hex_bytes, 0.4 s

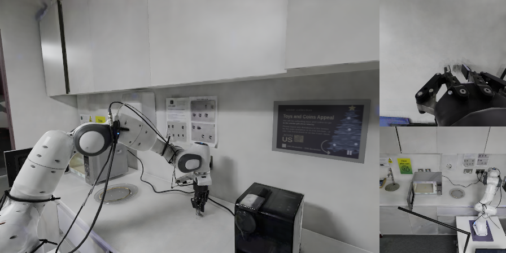R 46 530 863, -2 100 -2, 58 3 82, 35. Camera 555, 0 13 99, 100 1 0

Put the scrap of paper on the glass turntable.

7FE8018618008008009AA
